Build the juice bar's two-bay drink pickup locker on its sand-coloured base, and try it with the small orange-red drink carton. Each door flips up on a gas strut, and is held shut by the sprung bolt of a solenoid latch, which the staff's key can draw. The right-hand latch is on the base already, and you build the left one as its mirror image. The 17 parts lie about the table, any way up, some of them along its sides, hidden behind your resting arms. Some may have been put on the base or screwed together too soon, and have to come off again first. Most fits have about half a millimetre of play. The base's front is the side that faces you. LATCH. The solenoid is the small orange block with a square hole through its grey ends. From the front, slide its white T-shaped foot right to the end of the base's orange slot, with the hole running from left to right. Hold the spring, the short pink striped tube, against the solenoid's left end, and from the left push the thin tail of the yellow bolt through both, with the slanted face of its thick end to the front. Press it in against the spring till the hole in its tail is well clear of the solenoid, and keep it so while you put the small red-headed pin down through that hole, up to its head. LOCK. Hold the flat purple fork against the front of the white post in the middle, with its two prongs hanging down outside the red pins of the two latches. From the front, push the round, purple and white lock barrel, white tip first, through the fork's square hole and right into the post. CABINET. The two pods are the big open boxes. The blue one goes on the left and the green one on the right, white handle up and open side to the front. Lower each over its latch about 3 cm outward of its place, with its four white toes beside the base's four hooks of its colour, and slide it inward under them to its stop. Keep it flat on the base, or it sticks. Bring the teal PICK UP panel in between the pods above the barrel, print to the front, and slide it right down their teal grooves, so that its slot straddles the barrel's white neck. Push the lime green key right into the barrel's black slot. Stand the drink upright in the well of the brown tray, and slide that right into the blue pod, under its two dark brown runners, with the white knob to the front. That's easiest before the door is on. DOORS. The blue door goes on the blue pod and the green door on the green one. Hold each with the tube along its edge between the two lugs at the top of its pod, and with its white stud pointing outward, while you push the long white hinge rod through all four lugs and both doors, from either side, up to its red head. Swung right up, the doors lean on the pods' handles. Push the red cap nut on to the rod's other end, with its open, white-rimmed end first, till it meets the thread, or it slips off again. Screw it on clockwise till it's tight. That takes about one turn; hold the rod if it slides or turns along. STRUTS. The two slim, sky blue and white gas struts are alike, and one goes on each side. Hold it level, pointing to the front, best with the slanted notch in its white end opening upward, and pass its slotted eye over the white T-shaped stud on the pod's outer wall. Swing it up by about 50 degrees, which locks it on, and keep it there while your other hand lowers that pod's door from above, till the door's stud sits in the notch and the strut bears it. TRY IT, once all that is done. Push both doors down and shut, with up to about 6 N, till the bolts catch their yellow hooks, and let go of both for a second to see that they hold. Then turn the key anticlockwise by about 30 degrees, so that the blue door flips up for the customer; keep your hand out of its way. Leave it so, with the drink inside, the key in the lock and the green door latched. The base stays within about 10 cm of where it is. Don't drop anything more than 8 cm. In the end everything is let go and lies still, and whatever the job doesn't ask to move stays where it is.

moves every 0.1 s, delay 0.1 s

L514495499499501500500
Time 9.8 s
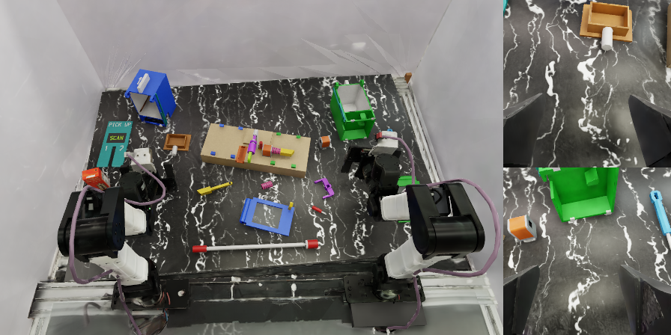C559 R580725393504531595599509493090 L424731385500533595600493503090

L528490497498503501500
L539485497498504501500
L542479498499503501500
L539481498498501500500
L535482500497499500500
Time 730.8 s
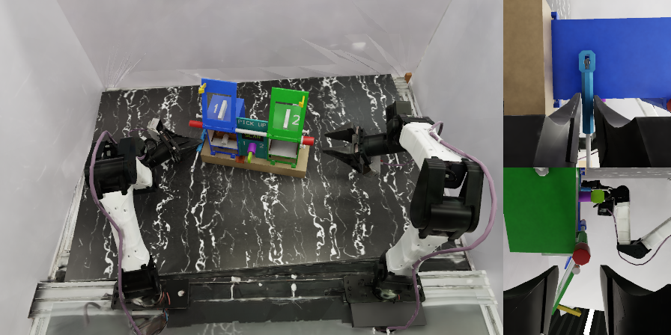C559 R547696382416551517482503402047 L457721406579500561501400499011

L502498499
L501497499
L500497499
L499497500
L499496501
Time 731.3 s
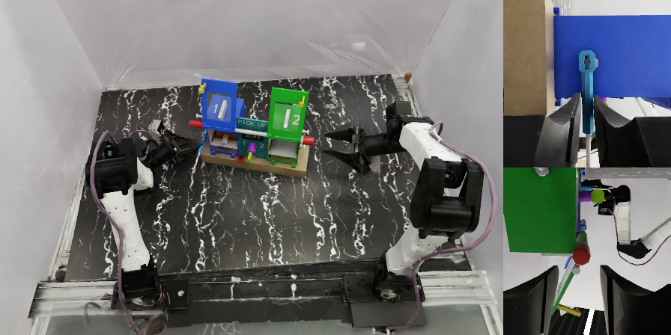C559 R547696382416551517482503402047 L457722405579501561501400500011

L499496501
L499496501
L500496501
L500498501
L500499500
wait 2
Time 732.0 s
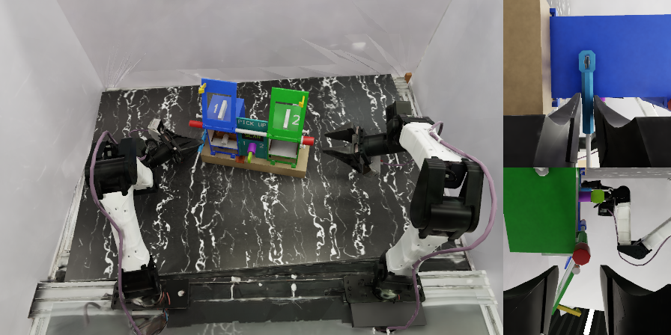C559 R547696382416551517482503402047 L457721405579500561501400499011

L501500500
L502500500
L504500500
L505500499
L506500499
L506500499500501499490
L504500499
L503500499
L502501500
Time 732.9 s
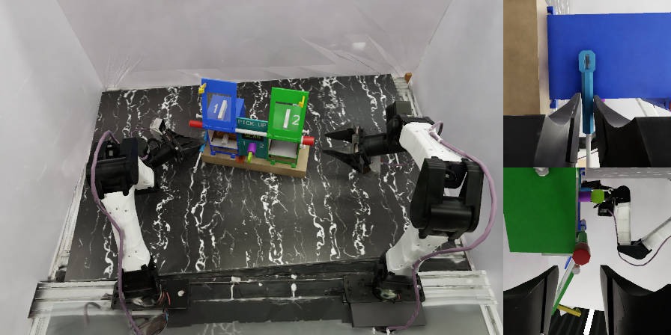C559 R547696382416551517482503402047 L459721405580500560501400499011

L502501499
L502501499
L502501499
L502501499
L502501499
hold
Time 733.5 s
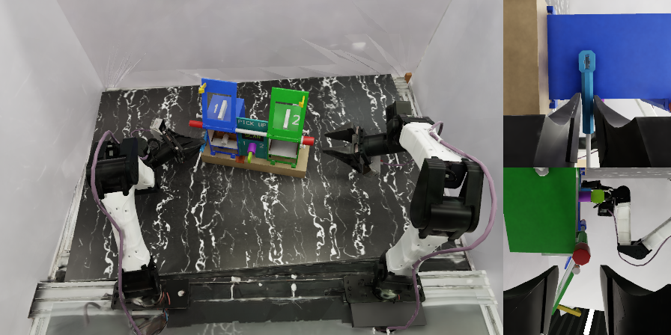C559 R547696382416551517482503402047 L459721405580500561500400500011

hold
hold
hold
hold
hold
hold
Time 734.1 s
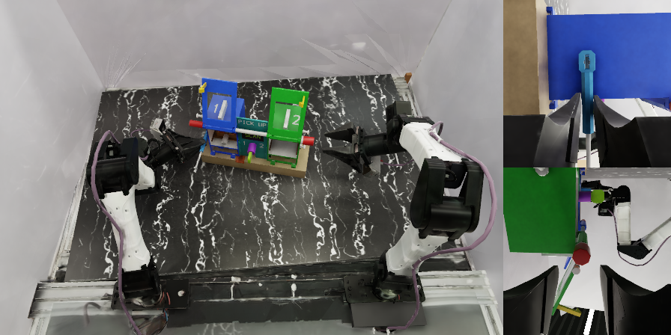C559 R547696382416551517482503402047 L459721405579500561500400499011

hold
L503501500
L505501499
L507501499
L507501498
hold
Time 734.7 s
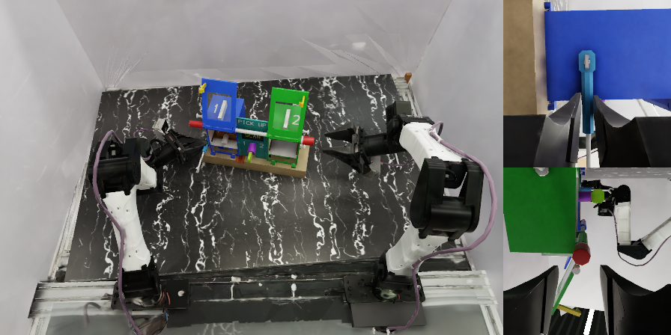C559 R547696382416551517482503402047 L461721405580500560500400499011

hold
hold
hold
R500500485506499496500 L498499501494500502490
R500500470512498493500 L495497502488500503490
R500501468512498492500 L495497502487501503490
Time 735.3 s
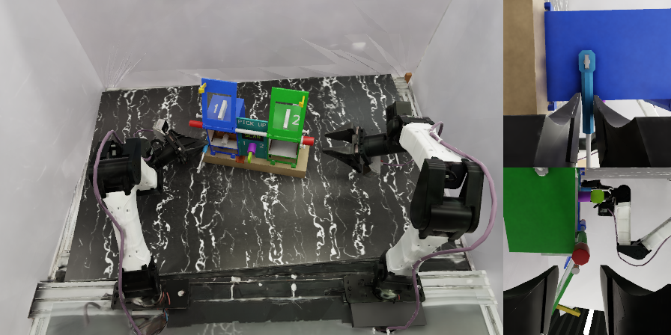C559 R546696379416552518482505402047 L461721405580501560500400501011

R501499465516497490500 L496496501482501504490
R502502466519496488500 L498495502480501505490
R502508472514497489500 L498496501483501504490
R501506471516496488500 L498495502481501505490
R499504472518495487500 L498495502479500505490
